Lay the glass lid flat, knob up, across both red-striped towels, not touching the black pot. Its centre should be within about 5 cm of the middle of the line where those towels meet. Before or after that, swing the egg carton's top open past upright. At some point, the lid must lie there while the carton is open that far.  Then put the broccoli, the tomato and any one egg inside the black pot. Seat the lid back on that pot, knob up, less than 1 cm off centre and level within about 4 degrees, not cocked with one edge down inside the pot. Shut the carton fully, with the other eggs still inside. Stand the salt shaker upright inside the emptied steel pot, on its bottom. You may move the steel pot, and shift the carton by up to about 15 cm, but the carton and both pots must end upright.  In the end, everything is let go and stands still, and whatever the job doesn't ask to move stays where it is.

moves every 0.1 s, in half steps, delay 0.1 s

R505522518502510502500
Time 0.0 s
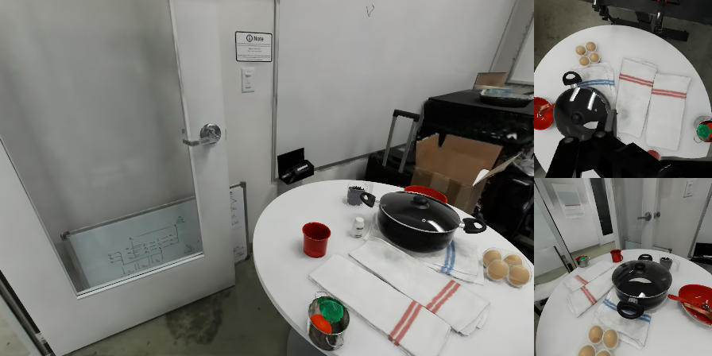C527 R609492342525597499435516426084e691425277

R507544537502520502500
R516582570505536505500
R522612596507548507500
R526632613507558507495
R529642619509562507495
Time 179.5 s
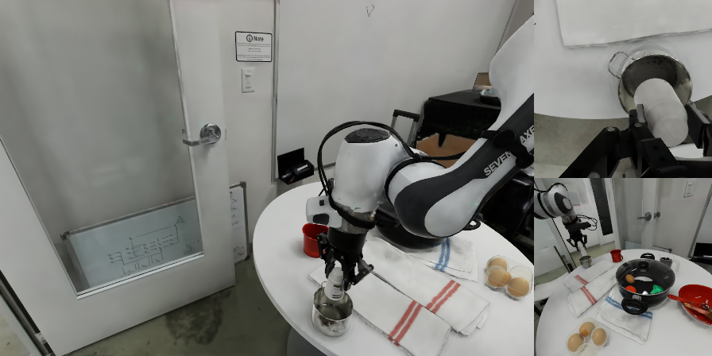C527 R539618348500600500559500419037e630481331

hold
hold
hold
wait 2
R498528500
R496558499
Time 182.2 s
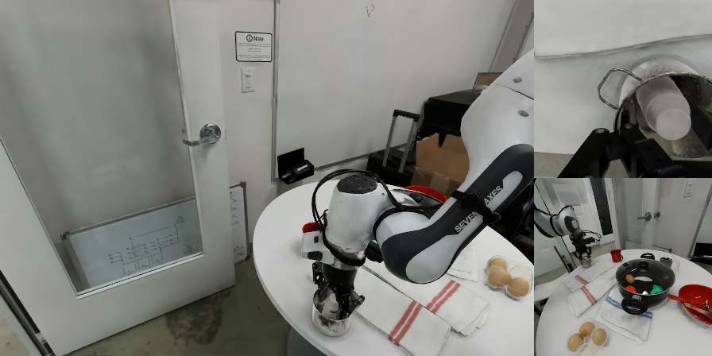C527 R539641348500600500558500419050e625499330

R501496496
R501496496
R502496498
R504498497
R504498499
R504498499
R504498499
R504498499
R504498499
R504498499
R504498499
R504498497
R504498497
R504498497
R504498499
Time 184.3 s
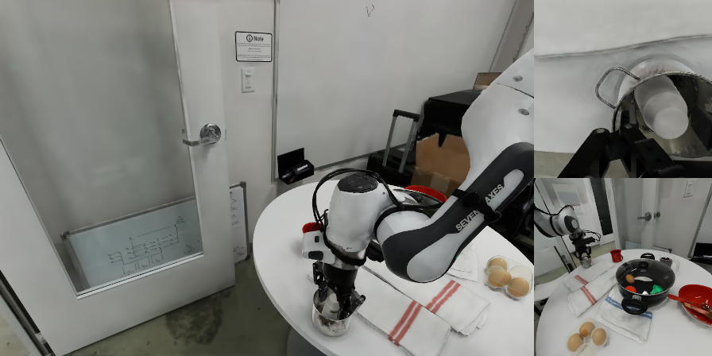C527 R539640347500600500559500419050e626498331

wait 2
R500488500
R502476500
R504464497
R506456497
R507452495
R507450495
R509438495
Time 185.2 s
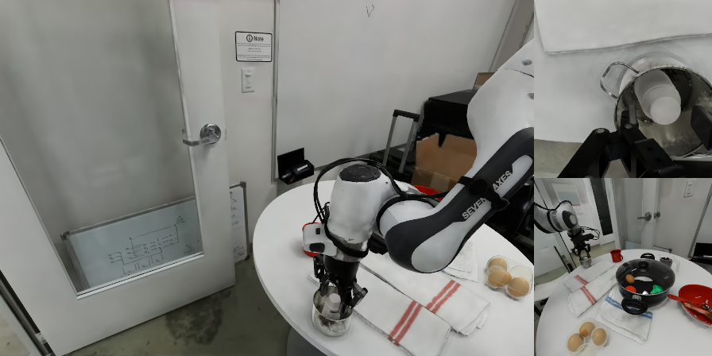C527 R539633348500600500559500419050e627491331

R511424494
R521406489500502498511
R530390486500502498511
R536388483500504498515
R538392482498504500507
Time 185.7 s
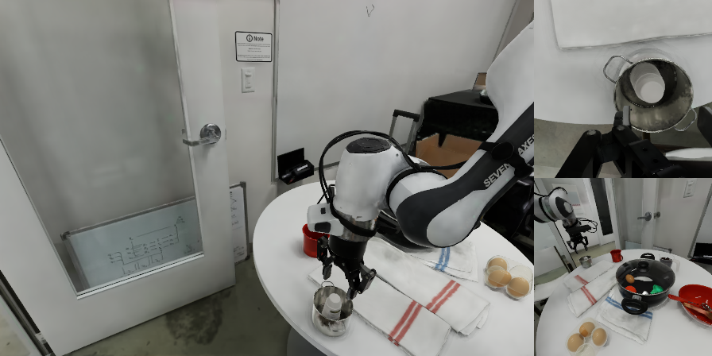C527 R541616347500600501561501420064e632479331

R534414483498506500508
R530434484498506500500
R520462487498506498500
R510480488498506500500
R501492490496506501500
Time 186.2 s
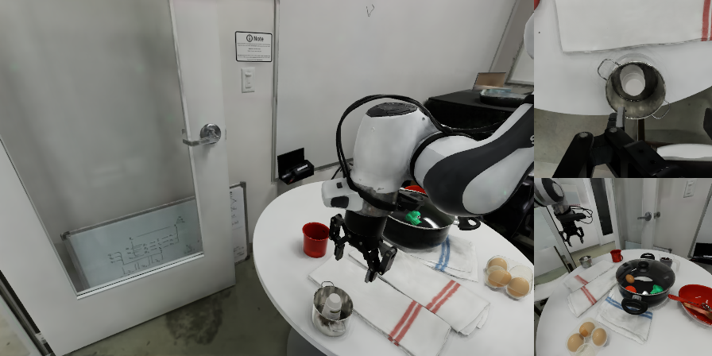C527 R547606345501600501561501421069e636468330

R495498493496508503500
R491498495496508503500
R490496497496508503500
R490496497498506502500
R490496499
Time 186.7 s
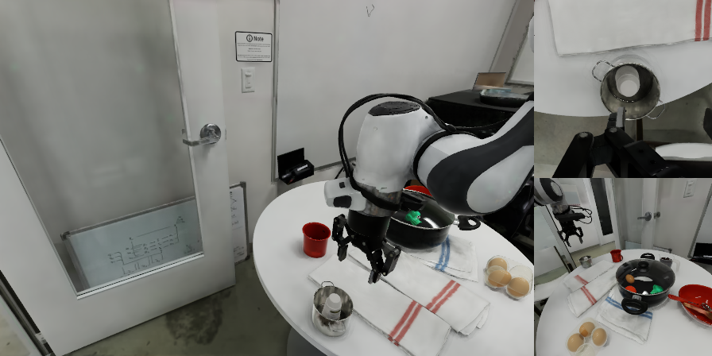C527 R547606344501600500559499419069e637467329

R490498501
R492500501
R492500501
R494502501
R494502501
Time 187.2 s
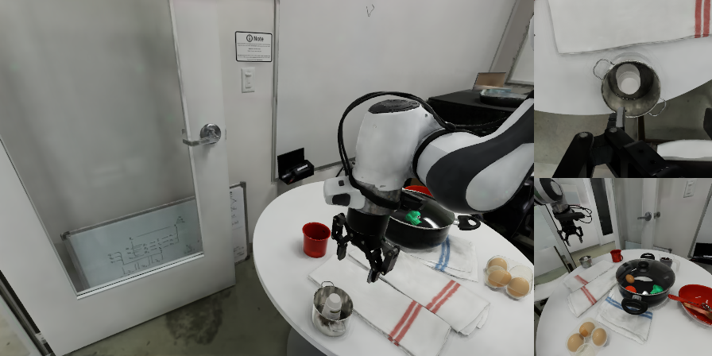C527 R546605345501600500558500419069e637467329

R496504501
R496504499
R498504498
R498504498
R498504500
R498504502
R498504502
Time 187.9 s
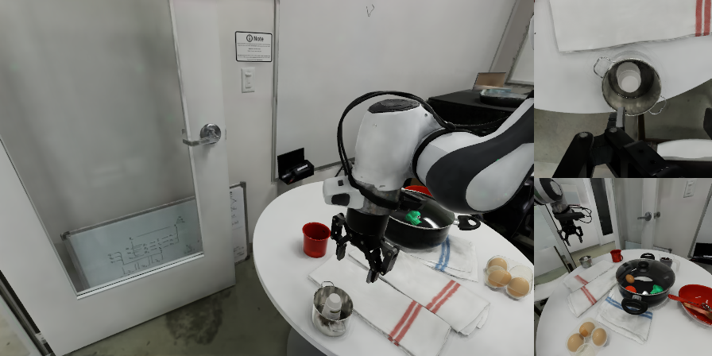C527 R546605344500600500559500419069e636467329

R498504502
R500504502
R500504502
hold
hold
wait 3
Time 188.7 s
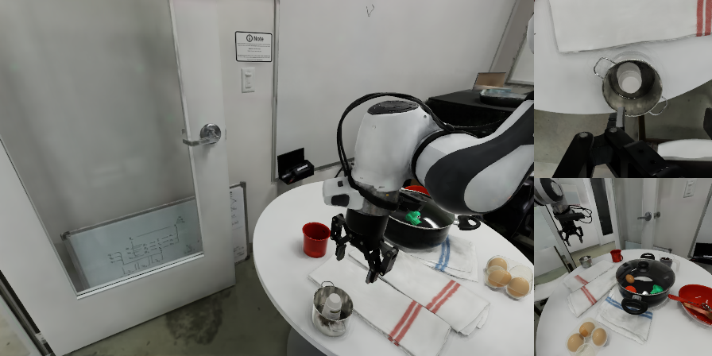C527 R546606344500600500558500419069e636467329

hold
hold
hold
hold
hold
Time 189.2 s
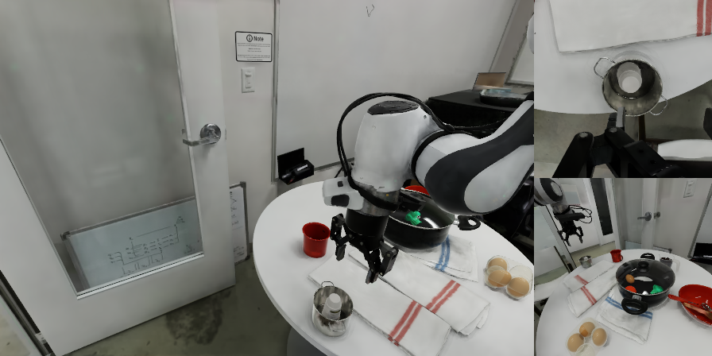C527 R546606344500600500559500419069e636467329

done
